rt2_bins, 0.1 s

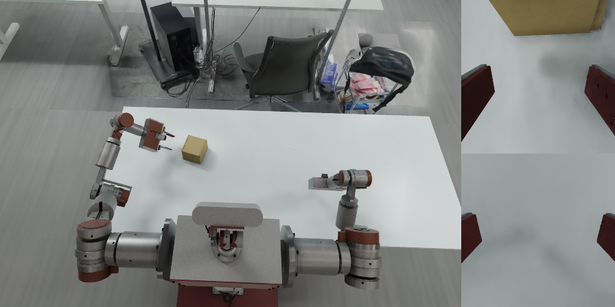R 381 -431 69, 24 0 -97, -2 -100 -1, 84. L 610 330 58, 9 -68 -73, -96 13 -24, 66. Camera -129 -10 1359, 47 1 -88, 4 -100 1

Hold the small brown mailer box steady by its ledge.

0 128 128 128 128 128 128 0 131 126 129 126 128 123 56
